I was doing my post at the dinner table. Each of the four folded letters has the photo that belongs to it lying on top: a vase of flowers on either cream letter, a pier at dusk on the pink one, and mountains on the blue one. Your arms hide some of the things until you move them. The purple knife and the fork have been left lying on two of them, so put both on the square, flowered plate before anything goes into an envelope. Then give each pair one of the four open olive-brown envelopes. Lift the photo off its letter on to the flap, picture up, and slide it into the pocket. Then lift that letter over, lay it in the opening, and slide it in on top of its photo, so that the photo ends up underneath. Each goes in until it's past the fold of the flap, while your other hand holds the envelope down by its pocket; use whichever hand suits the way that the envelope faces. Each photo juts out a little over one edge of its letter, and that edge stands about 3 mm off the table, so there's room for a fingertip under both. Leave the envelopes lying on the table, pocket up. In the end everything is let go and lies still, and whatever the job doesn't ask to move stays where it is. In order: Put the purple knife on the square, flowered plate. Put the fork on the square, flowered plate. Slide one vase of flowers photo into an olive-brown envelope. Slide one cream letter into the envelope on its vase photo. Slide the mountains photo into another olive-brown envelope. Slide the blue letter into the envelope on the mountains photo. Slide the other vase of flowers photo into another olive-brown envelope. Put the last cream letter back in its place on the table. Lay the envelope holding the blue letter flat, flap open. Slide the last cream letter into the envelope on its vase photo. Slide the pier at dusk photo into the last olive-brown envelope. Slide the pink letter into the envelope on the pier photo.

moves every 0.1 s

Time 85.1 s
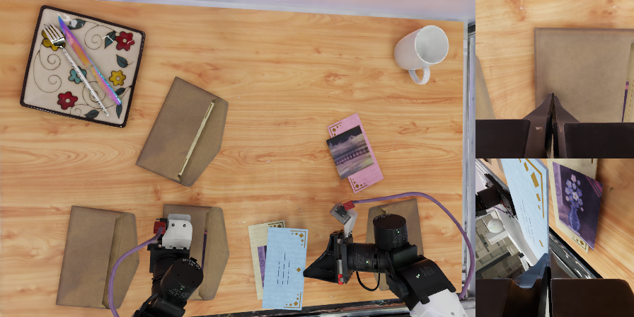C600 R569693181422562494562578498001 L500707201505580559600499492000

R427501530506516494499 L499512490496500500500
R428503530507515496499 L499512490496500500500
R440510532508512498499 L499512490496500500500
R449515535509510501499 L499512490496500500500
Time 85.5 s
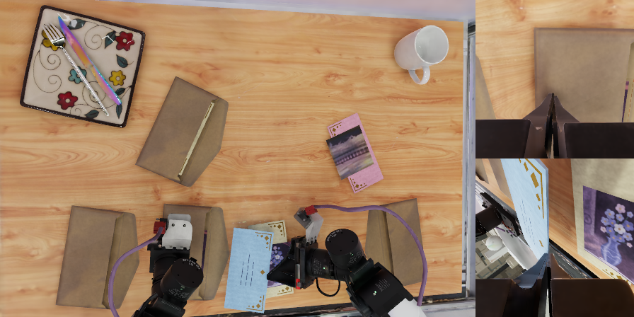C600 R551697180428569497569572494001 L500707201505580559600499492000

R461519534509508503499 L499512490496500500500
R467522531509506504499 L499512490496500500500
R472514527509504505499 L499512490496500500500
R474506523509502505499 L499512490496500500500
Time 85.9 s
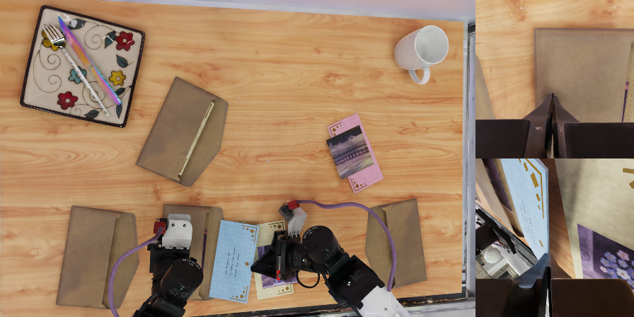C600 R545706181429571499571570491001 L500707201505580559600499492000

R480498522509502505499 L499512490496500500500
R483494523509503505499 L499512490496500500500
R485493523509503505499 L499512490496500500500
R486493522508502505499 L499512490496500500500
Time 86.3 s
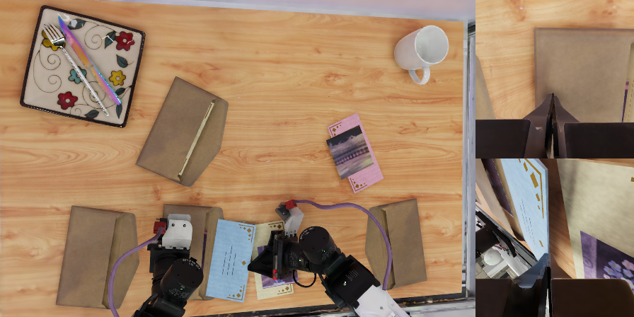C600 R544706182429571500570571491001 L500707201505580559600499492000

R486494521508502505499 L499512490496500500500
R486494521508502505499 L499512490496500500500
R487494519508502504499 L499512490496500500500
R491494514506501504499 L499512490496500500500
